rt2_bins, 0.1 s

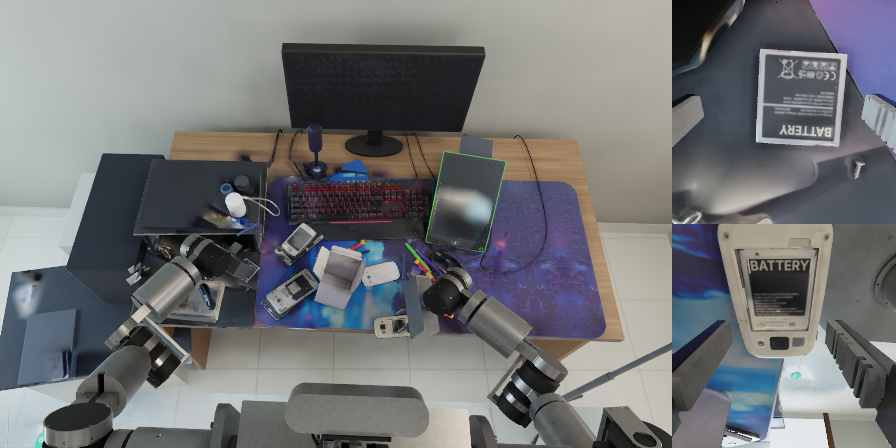R 405 -130 52, -4 36 -93, -99 -11 0, 47. L 562 336 44, 27 -19 -94, -51 -86 2, 78. Camera -44 12 1402, 48 3 -87, 4 -100 -1

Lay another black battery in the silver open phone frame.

0 128 128 128 128 128 128 102 128 128 126 129 128 127 3
